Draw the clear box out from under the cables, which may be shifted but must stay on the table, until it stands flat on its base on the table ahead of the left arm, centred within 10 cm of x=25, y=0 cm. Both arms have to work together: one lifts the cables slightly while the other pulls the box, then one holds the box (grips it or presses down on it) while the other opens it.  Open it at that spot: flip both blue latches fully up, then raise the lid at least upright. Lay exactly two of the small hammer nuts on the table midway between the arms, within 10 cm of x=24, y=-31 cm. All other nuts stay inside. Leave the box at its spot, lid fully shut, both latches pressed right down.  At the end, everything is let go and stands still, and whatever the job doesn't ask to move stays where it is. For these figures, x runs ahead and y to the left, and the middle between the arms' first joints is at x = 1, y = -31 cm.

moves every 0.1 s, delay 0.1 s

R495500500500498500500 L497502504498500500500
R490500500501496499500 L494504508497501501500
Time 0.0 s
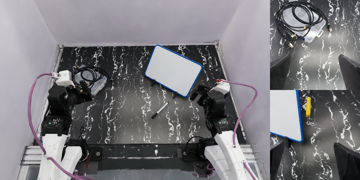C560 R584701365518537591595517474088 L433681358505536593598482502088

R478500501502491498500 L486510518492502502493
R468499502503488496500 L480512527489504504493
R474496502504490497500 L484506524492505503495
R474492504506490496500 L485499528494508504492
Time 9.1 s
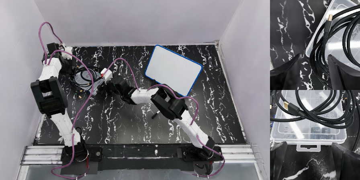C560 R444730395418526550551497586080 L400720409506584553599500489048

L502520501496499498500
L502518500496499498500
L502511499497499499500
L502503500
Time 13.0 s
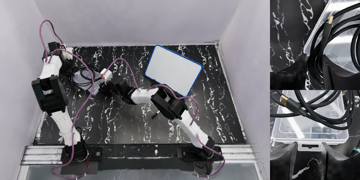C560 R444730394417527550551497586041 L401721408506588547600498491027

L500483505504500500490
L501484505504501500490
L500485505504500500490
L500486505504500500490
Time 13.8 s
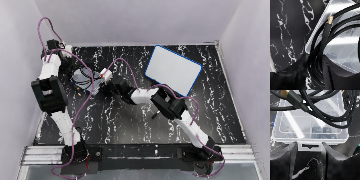C560 R444730394417527550551497586041 L401717409506587549600499491027

L502499501
L502503501
L501505501
L501505501
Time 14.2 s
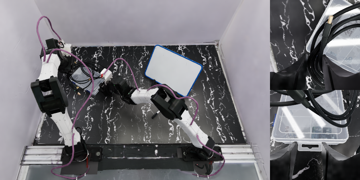C560 R444730395417527550551497586041 L401715409505586550600499491027

L501505501
L502505501
L501505501
L501506500
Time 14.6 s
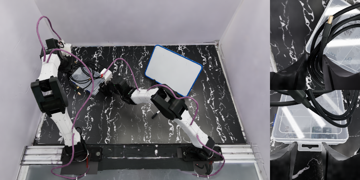C560 R444730395417527550551497586041 L401715410506586551600499490027

L500506499
L500506499
L500505498
L500504498
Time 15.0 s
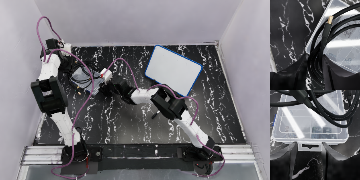C560 R444730395417527550551497586041 L401715410506586551600499491027

L501504498
L501504499
L500503499
L499502499
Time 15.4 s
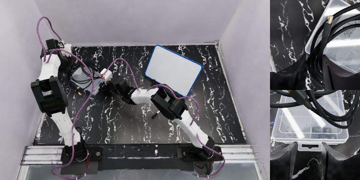C560 R444730395417527550551497586041 L401716409506586551600498491027

L499502500
R502498498500499500490 L500502505
R503496496500497500490 L500502510
R509495489500492500490 L500502518
R514493483500488500490 L499499525
R521494474500481500490 L500496529
R524494468500477501490 L501494528
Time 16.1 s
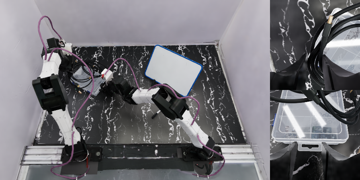C560 R446730393416528546548497588041 L400718414507586551600498491026

R524494464500473502490 L501495526
R522494462501472503490 L501497523
R514494467501476503490 L501498514
R511494467500477504490 L500500511497500501490
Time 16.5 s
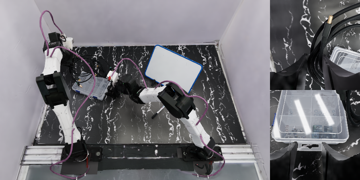C560 R455730386409530528529498596041 L400716425507585553599498490026

R509494468501478504490 L500500509496500501490
R510494467500478503490 L500498511497500501490
R509494470500481503490 L500499509
R508495472500483503490 L501500504497499501490
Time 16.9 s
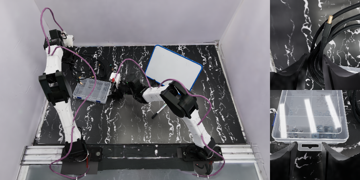C560 R457730382406529516516498599041 L400717429507585552599498490026

R507496474500485503490 L501499503497499501490
R508497475500485503490 L501498504
R507497476500486503490 L500498506
R508499477500486502490 L500499503
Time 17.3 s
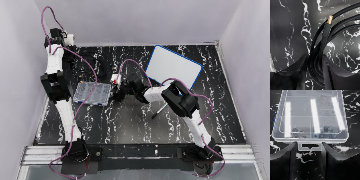C560 R458730379404528509509499600041 L400717431508585552599497490026

R508502477500487502490
R507501479499489502490 L500499497
R506501481499490502490 L500498497
R505501482499492501490 L499498498
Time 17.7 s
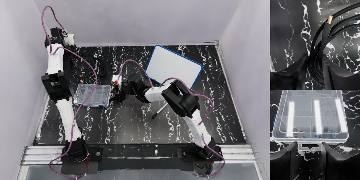C560 R459730377404527504504498600041 L401717431508586551599497490026

R505501483499492501490 L499497499
R505501484499493501490 L499498500
R505501484499493501490
R504501485499493501490 L499502499
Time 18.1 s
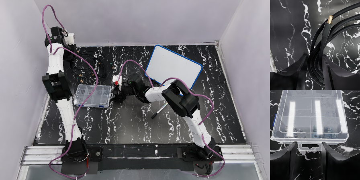C560 R459730376404527503502498600041 L401716431507586551600498490026

R502501489499495501490 L499502499
R501501493498497501490
R500501496
hold
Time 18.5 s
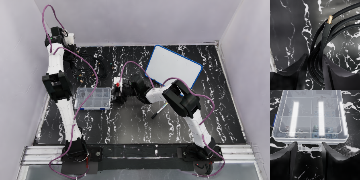C560 R460730373403526498497498600041 L400716431506586550600498491026

hold
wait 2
R500501500499500500490 L500506500
R500502500500500500490 L500510500
L500523500
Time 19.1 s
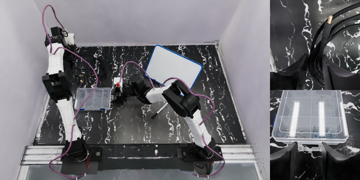C560 R460730373403526498497498600041 L400717431506586550600498491026

L500531501
L499533503503500501490
L498525508506500501490
L496510512509500502490
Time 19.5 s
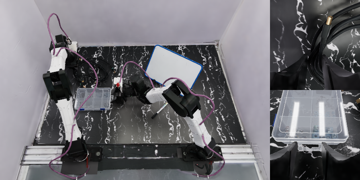C560 R460730373403525498497498600041 L402732428508590543599495491025

L496499513510501502490
L496491513510501502490
L496488512509501502490
L497488512508501502528
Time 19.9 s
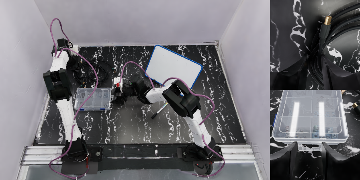C560 R460730373403525498497498600041 L402736428508590544600496491024

L497489512508501502528
L497488512508501502526
L498490507506501502500
L499491502503501501500
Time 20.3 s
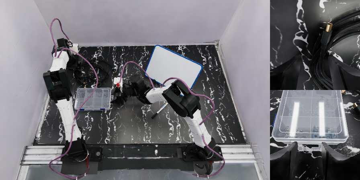C560 R460730373403525498497498600041 L401736430507588548600497491051

L499489501
L499487501
L500483501
L500482499
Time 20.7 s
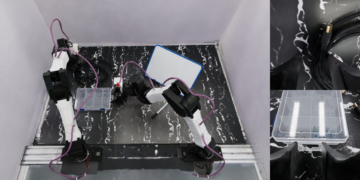C560 R460730373403525498497498600041 L401735431506587549600498491051

L500473497
L500464494
L502454489
L503449483499501500500
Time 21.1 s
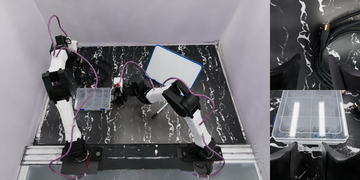C560 R460730373403525498497498600041 L401728431506585552600499491051

L504461481
L507470473499500499500
L509479466499500499500
L512492455499500499500
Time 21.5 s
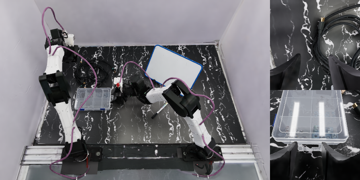C560 R460730373403525498497498600041 L402713425506584553600499490051

L512496455502499499500
L510500462505499500500
L509502466507498500500
L508504468507498500500
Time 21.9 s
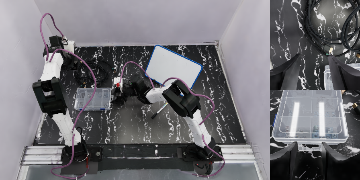C560 R460730373403525497497498600041 L407710408506583555599499490051

L508505466507497499500
L505504479505497499500
L505503479506497499500
L505505477505497498500
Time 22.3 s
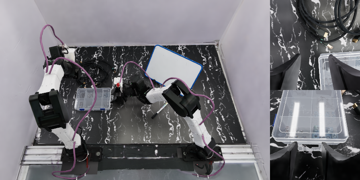C560 R460730373403525497497498600041 L410709398505580560600501490051

L508511464504497498500
L505507474502497498500
L505504475504497498500
L505505475504496498500
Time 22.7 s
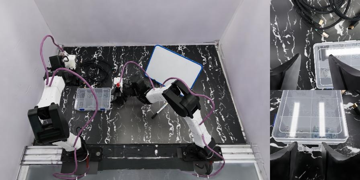C560 R460730373403525497497498600041 L413708387505575566600502491051

L508513462502496497500
L506510472501497498500
L505506474502497498500
L506508472502497498500
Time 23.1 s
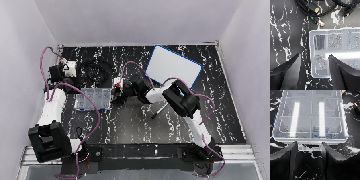C560 R460730373403525497497498600041 L416708377504572569600502492051

L509514461500496497500
L506511470499497497500
L506510471500497497500
L507517466498497496500
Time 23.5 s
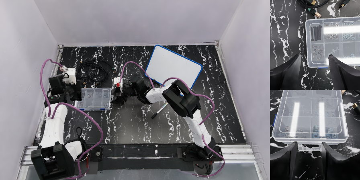C560 R460730373403525497497498600041 L418706367503565576600504493051

L510524457496496496500
L511526455498497496500
L511531458499497496500
L508533470495497495500
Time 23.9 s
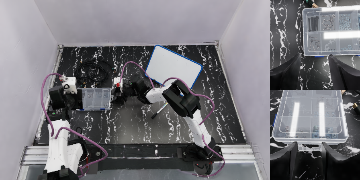C560 R460730373403525497497498600041 L421708357502560580600505494051

L505539477494497495500
L503537486494498495500
L502543486494498496500
L502530491497498496500
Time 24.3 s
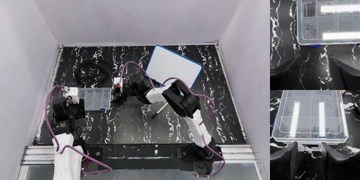C560 R460730373403525497497498600041 L423719348502560580600502496051

L501520498
L500518501
L499521501498498497500
L499520500497498497500
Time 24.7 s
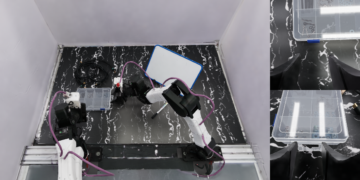C560 R460730373403525497497498600041 L424722347502557582600503495051

L499516501498498498500
L499513504498498498486
L499513505497499498486
L499515506496499497490
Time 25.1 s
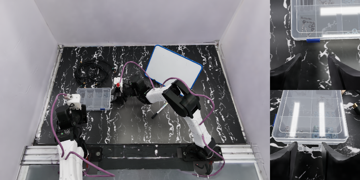C560 R460730373403525497497498600041 L423726348502556583600503496038

L499514505496498497500
L500512503496499497500
L501509502496499498500
L500508501496498498500
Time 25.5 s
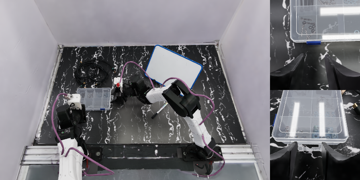C560 R460730373403525497497498600041 L423727349502556583600503496037

L501508500496499498500
L500509499495498498500
L499509498495498498500
L499507498496498499500
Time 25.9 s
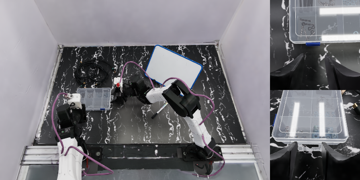C560 R460730373403525497497498600041 L424728349503558582600501496037

L498503499
hold
hold
hold
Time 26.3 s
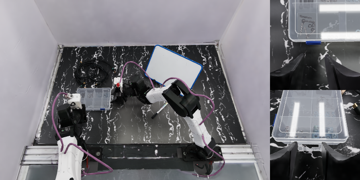C560 R460730373403525497497498600041 L423729349502559581600501497037

hold
L500502504
L500504508
L499505510
L499505511
